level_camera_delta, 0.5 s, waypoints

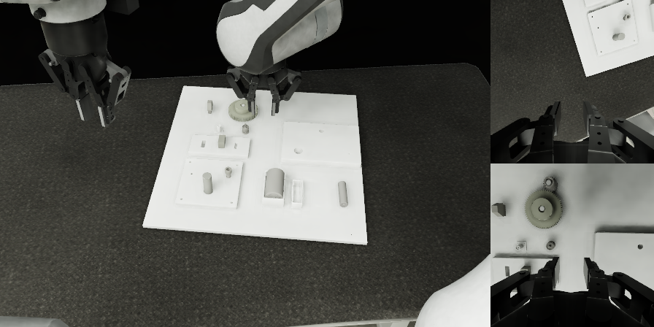R 27 613 708, 1 100 7, 100 0 -10, 30. L -219 465 530, -2 100 -8, 91 -2 -40, 27. Camera 706, -1 74 67, 100 1 0

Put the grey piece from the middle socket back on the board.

R434512480493502501501 L490484498507504498500
